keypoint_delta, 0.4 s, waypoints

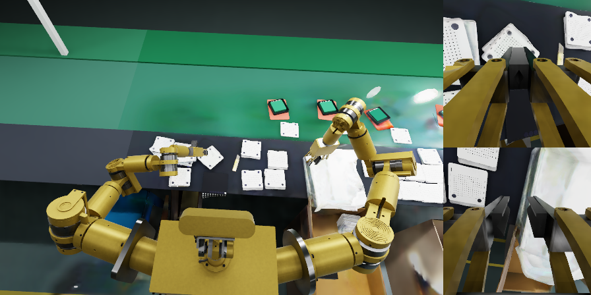R 440 1073 562, 7 99 11, 98 -8 16, 23. L -62 1156 656, 32 83 45, 95 -28 -14, 0. Camera 1277, 2 86 51, 100 -2 0

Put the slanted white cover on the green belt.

R500500500496501499504500501 L502559500497501501497501500
